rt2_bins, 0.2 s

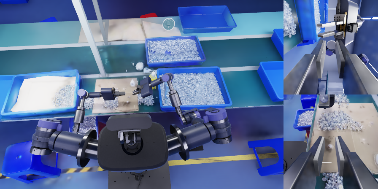R 447 -2 159, 0 78 -62, 100 0 -1, 16. L 436 84 177, -1 -100 -1, -1 -1 100, 14. Camera -189 -37 1286, 48 -2 -88, -6 -100 -1

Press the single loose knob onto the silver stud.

0 147 139 97 84 127 127 176 135 141 122 128 128 128 228
